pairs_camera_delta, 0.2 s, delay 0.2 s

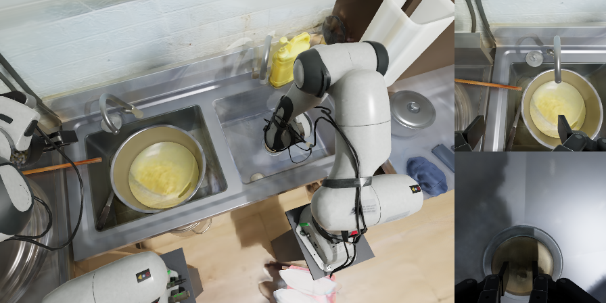R 232 -49 1295, 0 40 92, 85 48 -21, 31. L -414 -15 621, -16 -7 99, 95 -30 13, 89. Camera 1196, 0 -40 -92

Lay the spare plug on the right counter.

R: position x=-28 y=+40 z=-61 rotation rx=-7.6 ry=-1.7 rz=-6.4 grip=+1
